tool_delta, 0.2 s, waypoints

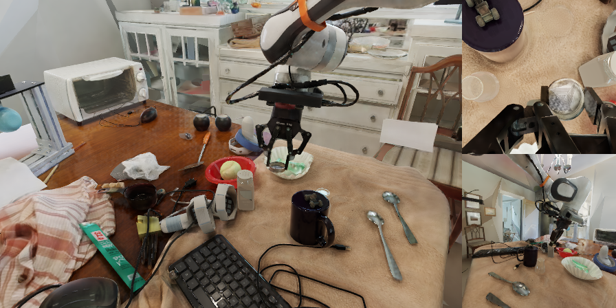R 111 393 606, -15 91 -39, -96 -4 29, 42. Camera 518, -1 51 86, 100 2 0

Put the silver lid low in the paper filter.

R469488491511504483459
